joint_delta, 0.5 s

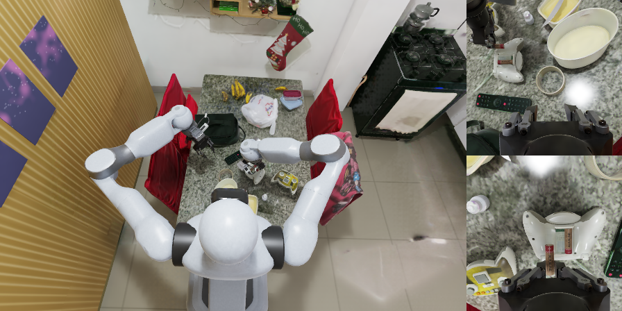R joints 50 66 -101 102 10 -30 -64, 482 -160 93, 22 -24 -95, 74 67 0, 14. L joints -39 -43 71 -90 -23 -8 74, 483 106 210, -8 -36 -93, -68 70 -21, 44. Camera -154 -4 1306, 50 -1 -86, 2 -100 2

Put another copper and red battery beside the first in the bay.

R482531500480491489506496 L500500500500500500500501
